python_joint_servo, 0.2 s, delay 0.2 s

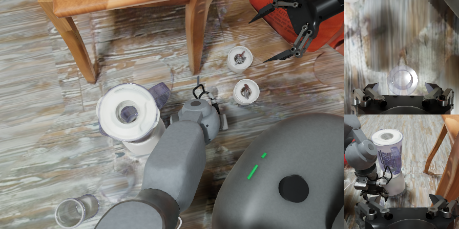R joints 36 0 -97 122 57 -12 -18, 381 -184 390, 43 64 -64, 83 -56 0, 96. L joints -7 -77 97 -74 -11 25 39, 370 35 65, 0 -1 -100, -77 64 -1, 90. Camera 345 157 1007, 12 -15 -98, -77 -64 0
right.servo_j([0.625, -0.005, -1.692, 2.131, 1.003, -0.208, -0.308])
right.gripper.move(0.096)
left.servo_j([-0.119, -1.336, 1.693, -1.288, -0.185, 0.443, 0.685])
left.gripper.move(0.090)

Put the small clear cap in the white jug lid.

right.gripper.move(0.097)
left.servo_j([-0.025, -1.359, 1.662, -1.170, -0.124, 0.401, 0.685])
